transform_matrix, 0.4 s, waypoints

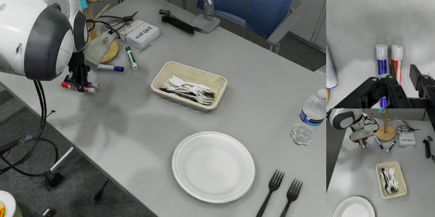R 557 389 32, -1 0 -100, -91 -41 1, 28. Camera 107 -338 841, 50 43 -75, 65 -76 0
matrix: 0.412 -0.911 -0.007 0.557 -0.911 -0.412 -0.001 0.389 -0.002 0.007 -1.000 0.032; gripper: 0.028

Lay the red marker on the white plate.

matrix: 0.410 -0.912 -0.004 0.557 -0.912 -0.410 0.000 0.390 -0.001 0.004 -1.000 0.015
